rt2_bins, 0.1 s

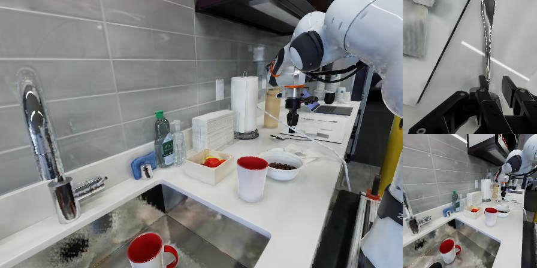R 406 -578 48, -12 20 -97, -51 83 24, 24. Camera 100 446 372, 64 -70 -32, -74 -67 -4

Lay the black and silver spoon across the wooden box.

0 128 128 126 128 128 128 185
